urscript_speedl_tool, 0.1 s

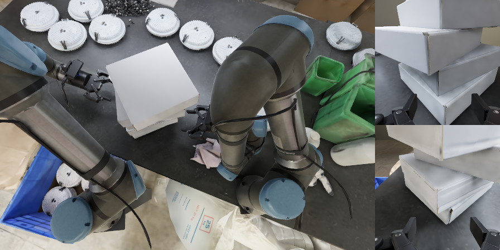R 18 696 254, -86 46 24, 27 0 96, 83. L -298 697 387, 93 26 -26, -27 0 -96, 81. Camera 765, 4 95 32, 100 -4 0

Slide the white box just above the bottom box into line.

speedl(in_tool([0.019, 0.002, 0.021, 0.00, 0.00, 0.00]), a=5) # right
rq_move(23) # right
speedl(in_tool([0.000, 0.000, 0.000, 0.00, 0.00, 0.00]), a=5) # left
rq_move(25) # left
